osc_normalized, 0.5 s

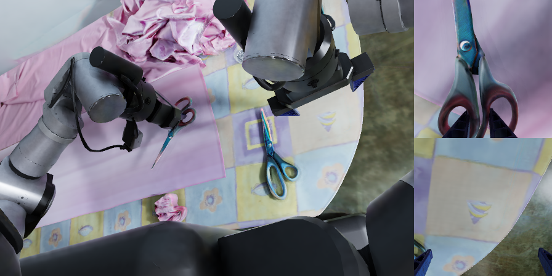R 254 -257 122, 0 0 -100, 7 -100 0, 102. L 368 74 66, 1 1 -100, 83 56 2, 20. Camera 77 -264 708, 28 39 -88, -23 -86 -45

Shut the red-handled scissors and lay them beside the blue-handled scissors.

[0.000, 0.000, 0.000, 0.000, 0.000, 0.000, -0.99, -0.206, -0.096, -0.001, 0.003, 0.013, -0.556, 1.00]
